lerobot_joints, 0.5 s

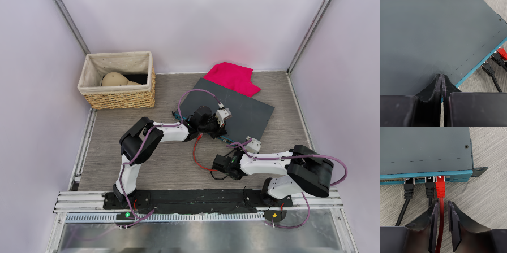R joints 62 79 30 -47 58 100, 188 -219 36, 72 -44 -53, -54 -84 -5, 13. L joints -49 119 70 21 24 3, 306 -146 61, 22 -88 -43, -94 -31 15, 0. Camera -174 6 951, 50 2 -87, -1 -100 -3
{"right_j1.pos": 61.6, "right_j2.pos": 78.8, "right_j3.pos": 30.0, "right_j4.pos": -46.8, "right_j5.pos": 58.2, "right_j6.pos": 100.2, "right_grip.pos": 15, "left_j1.pos": -49.0, "left_j2.pos": 119.1, "left_j3.pos": 70.2, "left_j4.pos": 20.9, "left_j5.pos": 24.1, "left_j6.pos": 3.1, "left_grip.pos": 0}

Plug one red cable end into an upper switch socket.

{"right_j1.pos": 61.2, "right_j2.pos": 73.1, "right_j3.pos": 35.9, "right_j4.pos": -56.1, "right_j5.pos": 58.0, "right_j6.pos": 100.2, "right_grip.pos": 15, "left_j1.pos": -48.9, "left_j2.pos": 117.1, "left_j3.pos": 71.7, "left_j4.pos": 16.5, "left_j5.pos": 24.4, "left_j6.pos": 3.3, "left_grip.pos": 0}
